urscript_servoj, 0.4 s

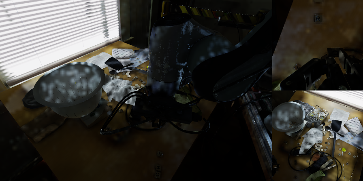R joints 38 14 -20 -136 7 148 101, 485 152 109, -1 -1 -100, 100 4 -1, 17. Camera 479 479 542, 18 -73 -66, -97 -25 1
servoj([0.6666, 0.2454, -0.3523, -2.3668, 0.1183, 2.5915, 1.7694])
rq_move(205)

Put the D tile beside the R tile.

servoj([0.6619, 0.3693, -0.2580, -2.4209, 0.2197, 2.7726, 1.8050])
rq_move(255)
